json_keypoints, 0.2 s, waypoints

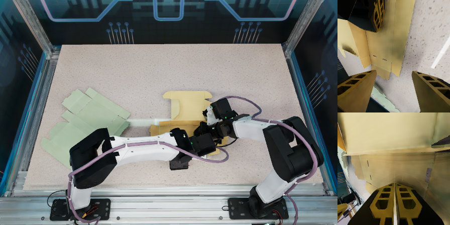R 267 -109 14, 14 57 -81, 0 -82 -57, 0. L 192 -29 64, 42 5 -91, -90 -7 -42, 70. Camera -163 7 951, 50 -1 -86, -1 -100 0
{"right": {"points": [249.4, -177.0, 111.1, 266.6, -100.6, 19.6, 266.5, -116.9, 8.1]}, "left": {"points": [141.9, -34.6, 172.7, 151.5, -31.7, 45.0, 232.7, -25.6, 82.7]}}

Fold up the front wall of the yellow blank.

{"right": {"points": [246.1, -178.6, 106.6, 262.5, -106.2, 11.7, 262.0, -123.0, 0.9]}, "left": {"points": [135.4, -34.9, 163.3, 156.2, -33.2, 36.7, 234.6, -34.6, 82.0]}}
